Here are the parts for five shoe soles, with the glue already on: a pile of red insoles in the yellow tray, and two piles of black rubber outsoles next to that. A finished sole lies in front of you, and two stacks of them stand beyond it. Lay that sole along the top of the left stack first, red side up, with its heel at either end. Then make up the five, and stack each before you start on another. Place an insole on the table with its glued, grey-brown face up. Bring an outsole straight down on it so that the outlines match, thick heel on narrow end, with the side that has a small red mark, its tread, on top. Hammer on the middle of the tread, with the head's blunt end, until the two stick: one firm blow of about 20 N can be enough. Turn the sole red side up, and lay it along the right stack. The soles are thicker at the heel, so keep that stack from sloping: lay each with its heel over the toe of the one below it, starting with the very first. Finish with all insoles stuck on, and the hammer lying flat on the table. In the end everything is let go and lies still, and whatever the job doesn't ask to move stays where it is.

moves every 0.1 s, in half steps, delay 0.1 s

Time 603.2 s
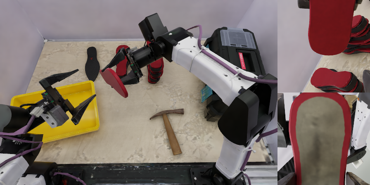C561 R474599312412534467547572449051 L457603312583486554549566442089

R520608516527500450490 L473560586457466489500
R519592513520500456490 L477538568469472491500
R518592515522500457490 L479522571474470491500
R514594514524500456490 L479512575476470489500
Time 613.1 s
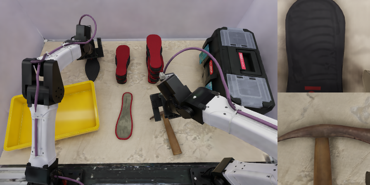C561 R529650306491589545597498523090 L432668401487572568598501518089

R497516503501494504500
R495518502
R492516504
R492516504
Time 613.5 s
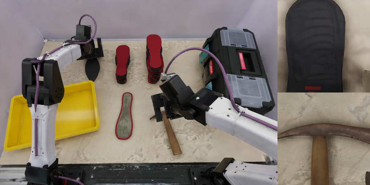C561 R529650306490589545597499524090 L432668401487572568598501518089

R492516505
R494514504
R494510504
R497508503
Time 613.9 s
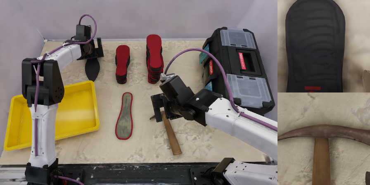C561 R528651306487588546597501525090 L432668401487572568598501518089

R499508502
R501508498
R503506497
R503504497
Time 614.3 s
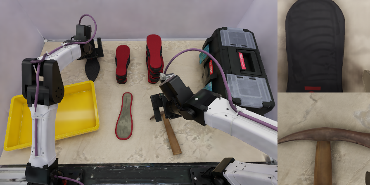C561 R528652306487588545597501526090 L432668401487572568598500518089

hold
hold
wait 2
L499500497500500500460
L499500497500500500460
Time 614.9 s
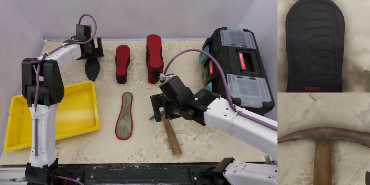C561 R528652306487588545597501526090 L432668401487572568598500518080

L501500498500500500460
L501500498500502500460
L501500498500502500460
L501500498500500500460
